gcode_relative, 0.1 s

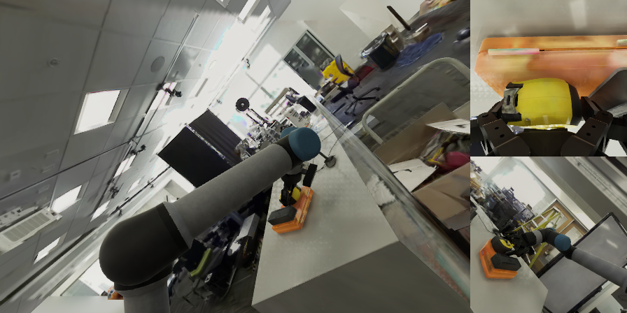R 729 194 58, -11 75 -66, -99 -12 4, 85. Camera 295 -435 386, 54 84 -7, 52 -40 -75

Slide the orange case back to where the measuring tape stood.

G91 G1 X0.6 Y-6.1 Z4.9 A0.0 B0.0 C0.0 S85.0
